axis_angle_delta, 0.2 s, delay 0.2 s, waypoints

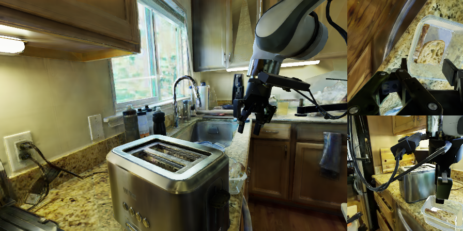R 401 -185 187, 18 14 -97, 71 66 23, 54. Camera 315 396 350, 52 -83 -18, -85 -52 -6

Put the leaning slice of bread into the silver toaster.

position: 0.4 0.4 -1.8; rotation: 0.30 -0.35 -0.89 14.4
